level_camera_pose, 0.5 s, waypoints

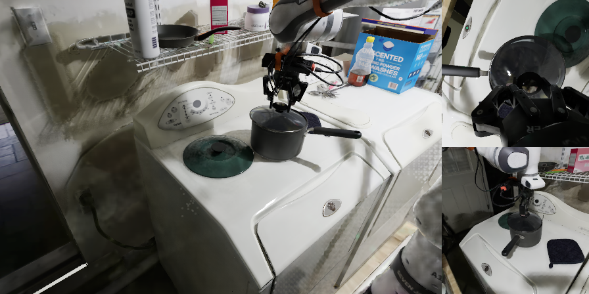R 198 405 794, -5 100 -7, -92 -2 39, 55. Camera 567, 0 58 81, 100 -1 0
R549601449495600493408498539055

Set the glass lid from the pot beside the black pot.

R550601449494600496408496539016
